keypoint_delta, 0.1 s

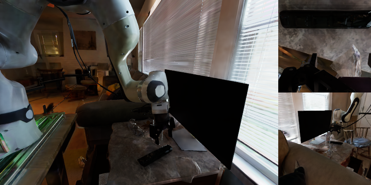R 129 385 477, 14 98 -14, 83 -4 56, 88. Camera 509, 0 27 96, 100 -1 0

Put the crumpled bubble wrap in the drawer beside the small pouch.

R544516483478500518500503476
